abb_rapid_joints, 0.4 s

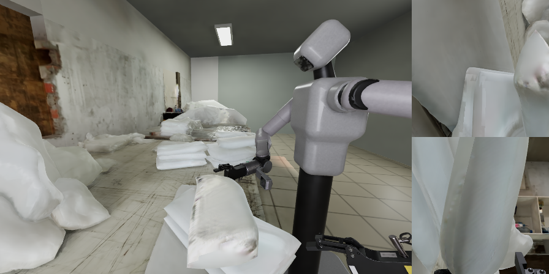R joints 39 16 -93 -90 -40 40 -16, 417 193 138, 75 66 -2, 1 1 100, 59. L joints 79 36 -58 -97 -122 58 -19, 179 499 124, 77 -38 -52, 47 -23 86, 70. Camera 350 794 426, 18 -96 -20, -98 -18 0
T_ROB_R: MoveAbsJ [39.1,15.5,-93.4,-90.2,-39.6,39.8,-16.3], vmax, fine, tool0;
T_ROB_R: g_MoveTo 58.9;
T_ROB_L: MoveAbsJ [78.7,36.2,-57.9,-96.9,-122.2,57.7,-19.0], vmax, fine, tool0;
T_ROB_L: g_MoveTo 69.6;

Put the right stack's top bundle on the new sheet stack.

T_ROB_R: MoveAbsJ [38.3,14.7,-93.6,-89.1,-39.8,40.4,-17.1], vmax, fine, tool0;
T_ROB_R: g_MoveTo 44.0;
T_ROB_L: g_MoveTo 70.4;
